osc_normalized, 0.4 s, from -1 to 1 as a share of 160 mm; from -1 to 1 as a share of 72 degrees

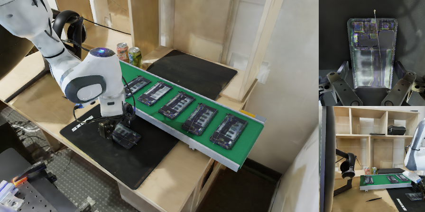R 458 -12 7, 0 -1 -100, -100 2 0, 88. Camera 102 -468 646, 60 44 -67, 59 -81 -1

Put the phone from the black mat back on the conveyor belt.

[-0.002, 0.001, -0.003, 0.000, 0.000, 0.000, -0.99]
